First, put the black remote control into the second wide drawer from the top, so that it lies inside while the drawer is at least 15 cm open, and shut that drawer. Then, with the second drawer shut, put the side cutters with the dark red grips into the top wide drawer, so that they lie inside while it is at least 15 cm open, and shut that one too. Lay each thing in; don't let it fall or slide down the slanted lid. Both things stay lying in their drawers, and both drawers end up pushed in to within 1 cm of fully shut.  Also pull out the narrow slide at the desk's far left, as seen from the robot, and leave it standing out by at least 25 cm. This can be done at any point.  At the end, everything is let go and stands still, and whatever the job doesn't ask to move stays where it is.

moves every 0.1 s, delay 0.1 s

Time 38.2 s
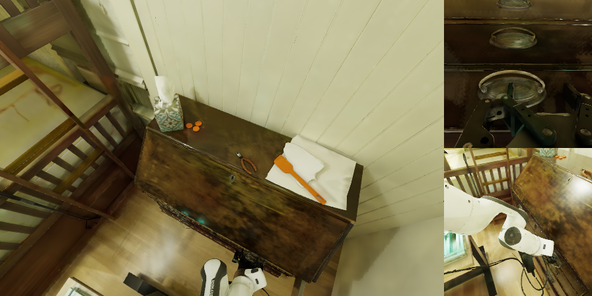C559 R536777253527581552411500546076e467646168

R495499495
R496497497
R497496497
R497496498
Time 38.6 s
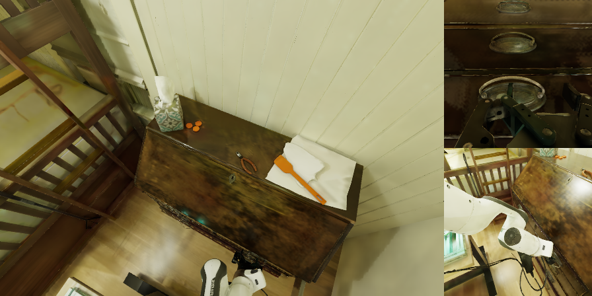C559 R535777253527582551412499547076e467645169

R497497498
R498499499
hold
hold
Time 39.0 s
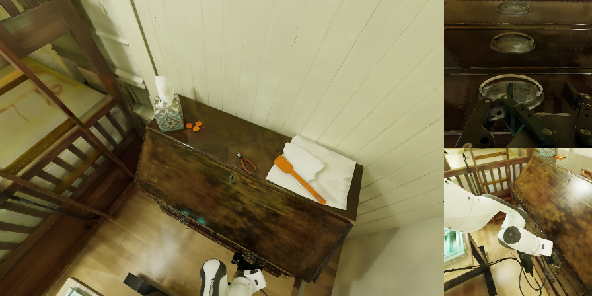C559 R534776252526582550412500547076e467644169

hold
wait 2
R502501502501500499460
R504502504501500499460
R505502504501500499460
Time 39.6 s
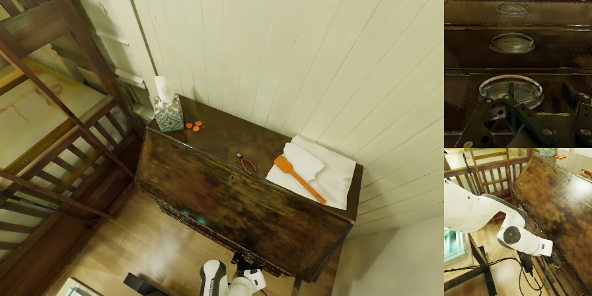C559 R534776252526582550411500546058e467644169

R505502505501500500460
R505502504501500500460
R505502504501500500460
R506501503501500499468
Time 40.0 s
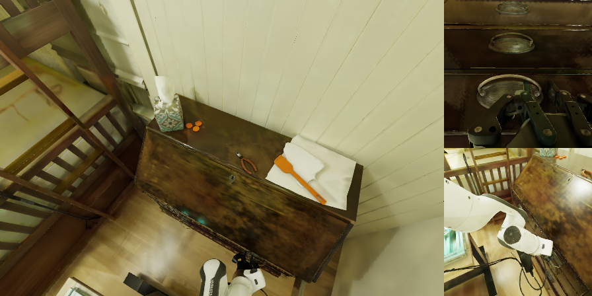C559 R535776252526582550411500546023e467644169

R503502504501500500478
R502502504501501500481
R502502503501501500481
R498503495501501500481
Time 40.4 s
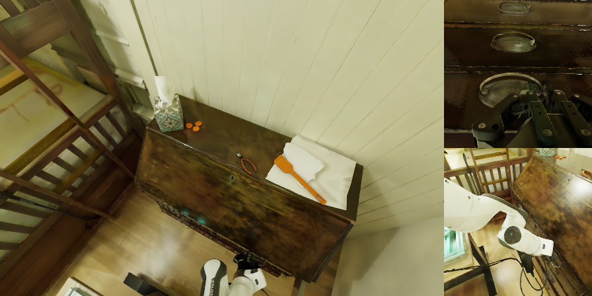C559 R535776252526582550411500545019e467644168

R494503488
R488503475
R482503463500501501490
R473503447
R466503433498501502490
R461502423497501502490
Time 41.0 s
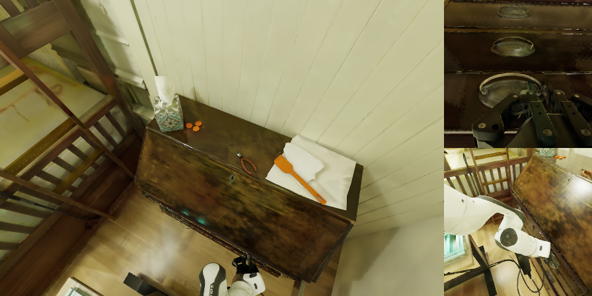C559 R531776244525582551411499545019e465642161

R457502417496502502490
R456502414495502502490
R456502414494502502490
R458502418494502502490
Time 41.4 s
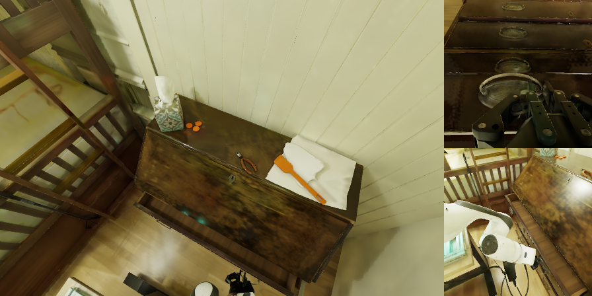C559 R521776226524584550411499545019e459639148

R460502422494502502490
R465502432495502501490
R469502440495502501490
R475502452496501501490
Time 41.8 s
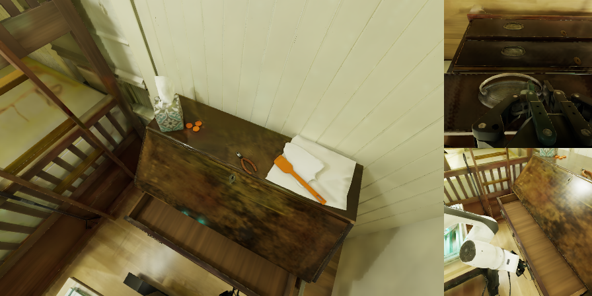C559 R514776211523585547411499545019e454635140

R480502462496501501490
R485502472497501501490
R488502478497501501490
R490502481
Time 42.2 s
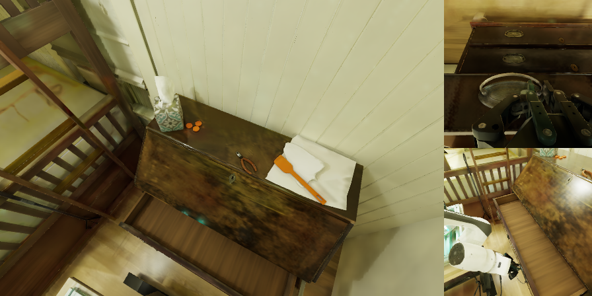C559 R512776208523585547411499546019e452634137

R490502482
R490502482
R490502482
R490502482
R490502482
R490502482
R490502482
R490502482
R490502482
R490502482
R500500500500500500490
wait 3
R500500500500500500540
R500500500500500500540
R497489494500500500540
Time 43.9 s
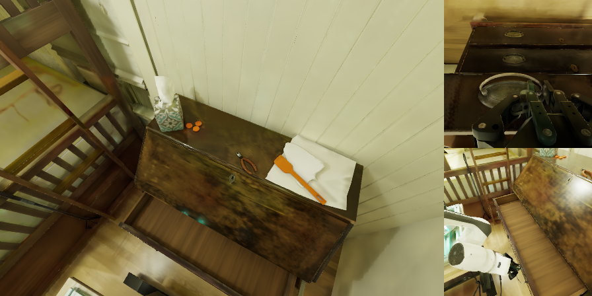C559 R512776208523586546411499546029e451634136

R494478489500500500540
R492461485500499500537
R490445483499497500527
R489424489496493500518
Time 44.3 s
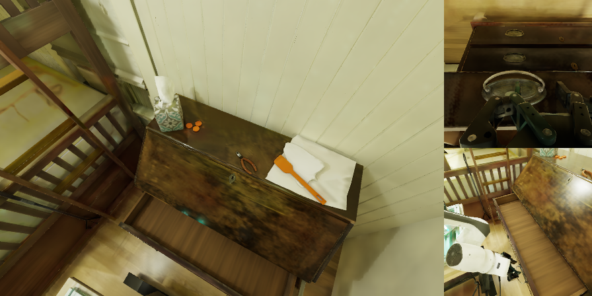C559 R513769206523585548411499545071e446628134

R488410495493490500509
R488407515491486502500
R486411532489483503500
R487424549489481504500
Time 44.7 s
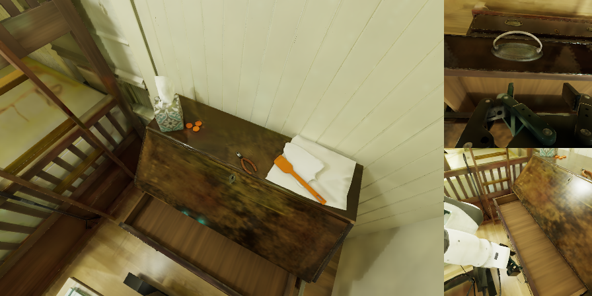C559 R515746211517586548406499535075e437615134

R489435560491481504500
R493442566494483504500
R500444569496484504500
R504445571498485504500
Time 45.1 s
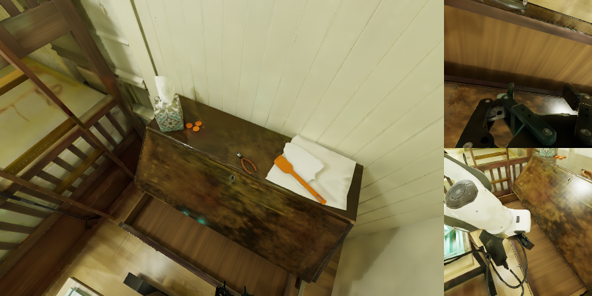C559 R513726234503589545401496514075e435605145

R507444573499485504500
R508443574501485503500
R508441575502485503500
R508440577503486503500
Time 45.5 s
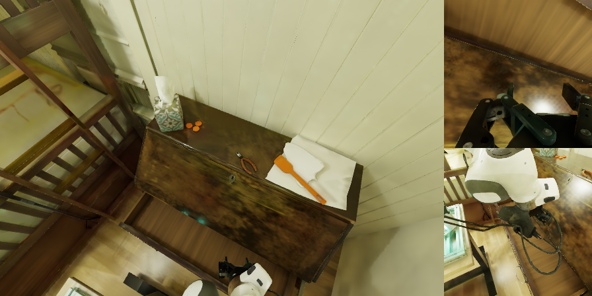C559 R514712253494590543400493501075e439604153

R508440579505486503500
R508440581507486503500
R508441582508486503500
R510445583509487503500
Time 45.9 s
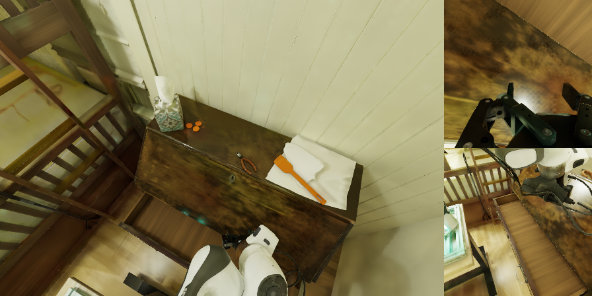C559 R517693279487589544401493486075e446606167

R512450585510487503500
R513456588511488502500
R514460591512488501500
R515466592513489500500
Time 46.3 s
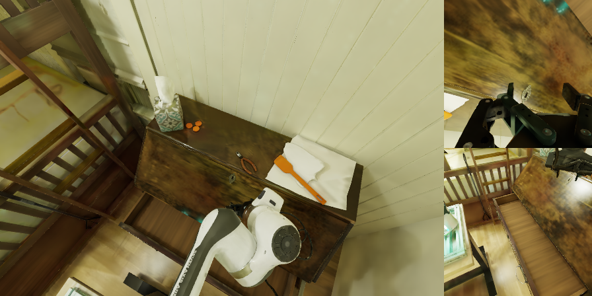C559 R520682301484587547403494477075e452612180

R517471591514490500500
R517479579513492499500
R517485567511493499500
R515490547509494499500
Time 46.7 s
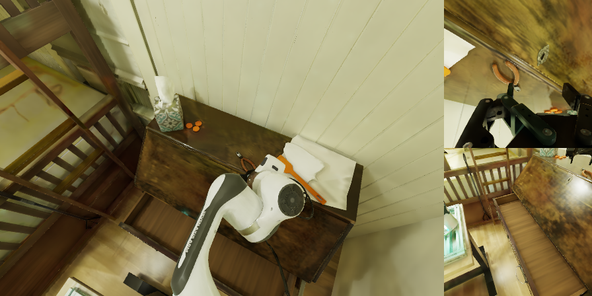C559 R522675326482582554404497471075e456621197

R513492531507495499500
R511493517506496499500
R509494507504497498500
R507494502504497498500
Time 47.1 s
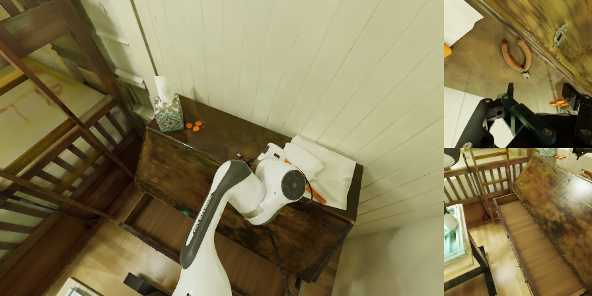C559 R525674333481580557405498470075e457627206

R504495500503497498500
R502496500502496498500
R501496501502496498500
R501497501502497499500
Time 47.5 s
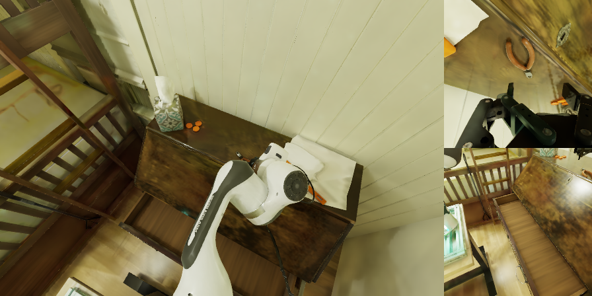C559 R526674333481580557405500469075e458628206

R500498502
R499499502
R498499501
R498499501
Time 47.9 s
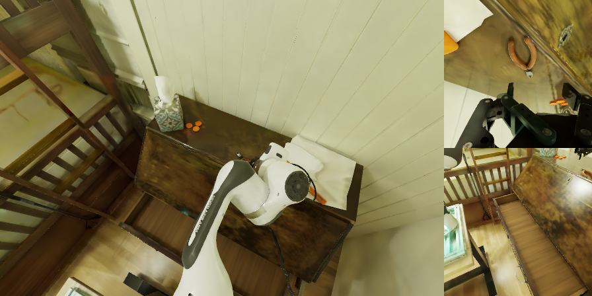C559 R526674333481580557405501467075e458628206

R498498501
R499498500
hold
hold
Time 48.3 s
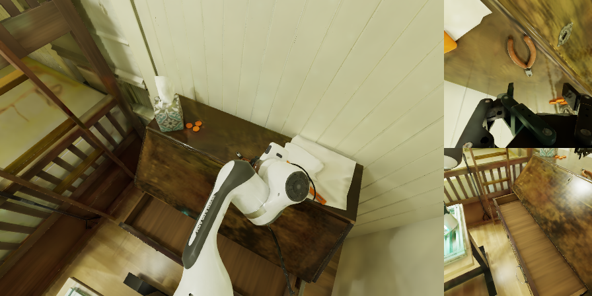C559 R526673333480579558405500467075e458628206

hold
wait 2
R503511503501499500500
R506522506502498500500
R510535511503496501500
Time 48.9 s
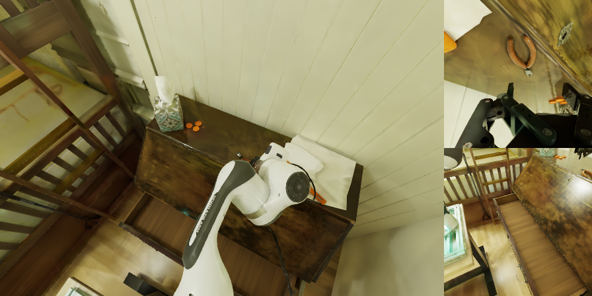C559 R526675333480579558406501466075e458630207

R513543515504496501500
R512541516504496501500
R509535515504498501500
R506523512503499501500
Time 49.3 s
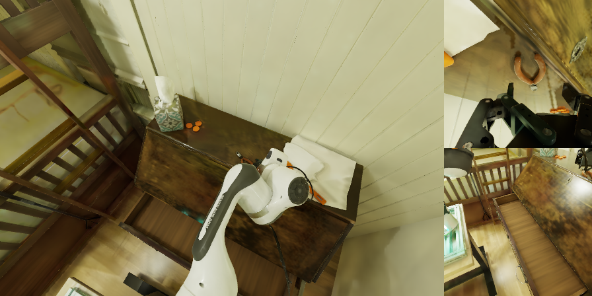C559 R529687336477577559407501462075e459637211

R504514508
R503508505
R503506503
R503504502
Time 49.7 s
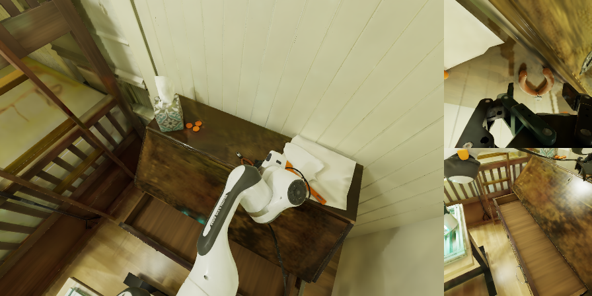C559 R529692338476577559408500462075e460641214

R503503502
R502502502
R502502503
R502501503
R502501503
R502501502
R503501502
R503501502
R502501502
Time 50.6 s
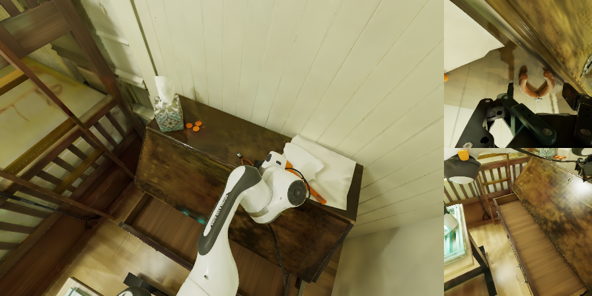C559 R529692338476576560407501462075e460641214

R501500502
hold
hold
hold
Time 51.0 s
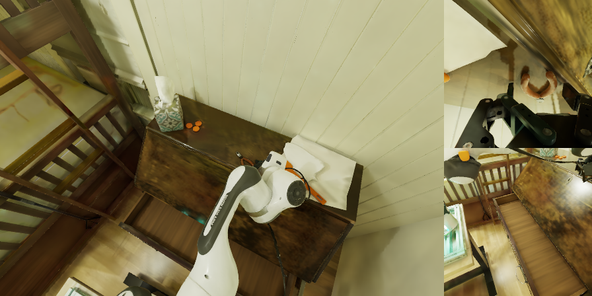C559 R530692339476576560407501462075e460642214

hold
R500500499500500500460
R500500499500500500460
R500500499500500500460
R500501499499500500460
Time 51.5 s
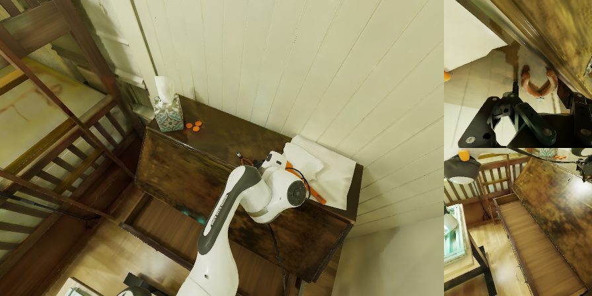C559 R530692339476576561407501463049e460642214

R499502498499500499460
R499503498499499499460
R496493495499499499460
R493482492499499499460
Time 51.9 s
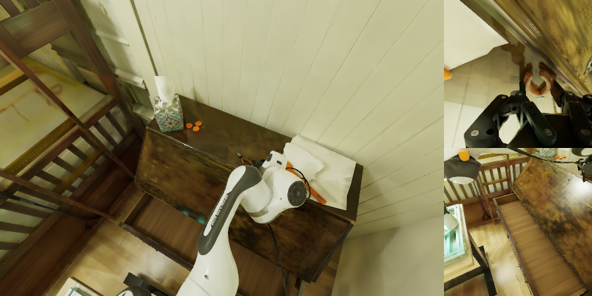C559 R530691339476576561407501463045e460641213

R490470488
R487458485
R487458485
R486463486
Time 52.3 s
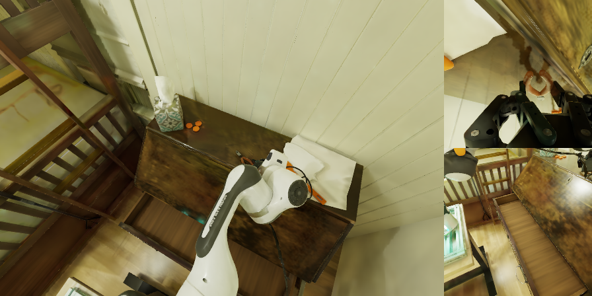C559 R529683337478576561408504462045e459637211

R487476489
R488486492498501503490
R490491494498501503490
R491492496499501503490
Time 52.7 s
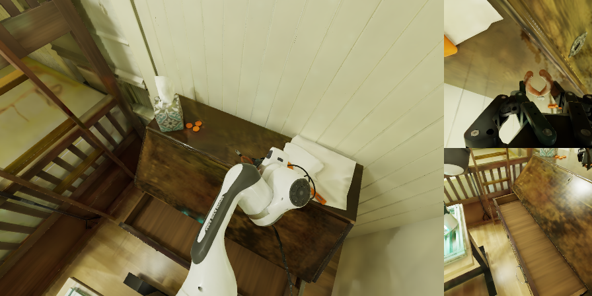C559 R528681335478576560408504461045e459633209

R492491496499501503490
R493491496499501503490
R493491496
R494492496
